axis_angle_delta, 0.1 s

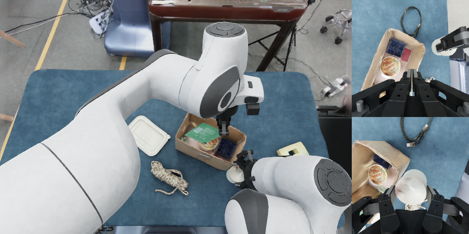R 332 -244 227, 15 14 -98, -98 -10 -17, 51. L 455 -190 292, -24 -19 -95, -97 9 23, 2. Camera 252 -42 870, 39 -1 -92, 2 -100 1

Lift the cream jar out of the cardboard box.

right gripper: 1.1
left position: 0.5 1.4 -2.5; rotation: -0.64 0.27 -0.72 7.0; gripper: 0.0
